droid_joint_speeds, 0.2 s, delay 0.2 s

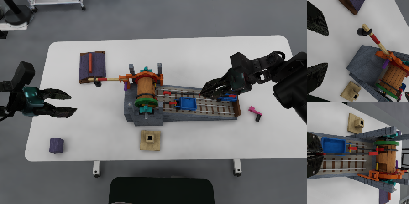R joints -49 -51 53 -83 -22 8 71, 482 -161 143, -4 72 -69, 100 8 3, 3. L joints -41 84 -49 -107 57 34 -44, 430 315 168, 25 -60 -76, -81 -56 17, 57. Camera 146 -4 860, 39 4 -92, 2 -100 -4

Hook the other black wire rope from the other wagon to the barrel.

[-0.05, 0.14, 0.01, 0.16, -0.01, 0.06, 0.01, 1.00, 0.13, 0.39, -0.24, -0.25, 0.40, -0.32, 0.47, 0.39]
